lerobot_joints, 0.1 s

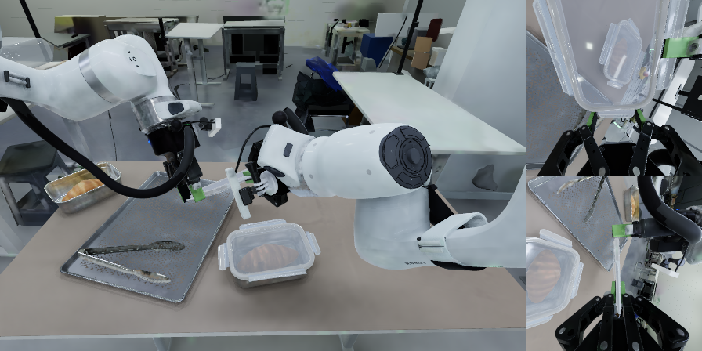R joints -14 -22 52 -148 -45 195 -31, 406 27 219, 65 51 -57, 45 35 82, 9. L joints -19 -2 1 -119 -30 95 44, 387 153 167, -46 -37 -80, -63 -50 60, 78. Camera -54 22 559, 80 -4 -59, -2 -100 3
{"right_j1.pos": -14.4, "right_j2.pos": -22.2, "right_j3.pos": 52.4, "right_j4.pos": -147.5, "right_j5.pos": -45.5, "right_j6.pos": 194.6, "right_j7.pos": -31.1, "right_grip.pos": 10, "left_j1.pos": -19.1, "left_j2.pos": -2.0, "left_j3.pos": 1.3, "left_j4.pos": -118.9, "left_j5.pos": -29.5, "left_j6.pos": 94.9, "left_j7.pos": 44.1, "left_grip.pos": 95}

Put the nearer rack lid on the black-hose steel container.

{"right_j1.pos": -14.3, "right_j2.pos": -22.2, "right_j3.pos": 52.3, "right_j4.pos": -147.5, "right_j5.pos": -45.5, "right_j6.pos": 194.6, "right_j7.pos": -31.1, "right_grip.pos": 0, "left_j1.pos": -19.3, "left_j2.pos": -1.8, "left_j3.pos": 1.1, "left_j4.pos": -118.6, "left_j5.pos": -29.6, "left_j6.pos": 95.3, "left_j7.pos": 44.0, "left_grip.pos": 46}
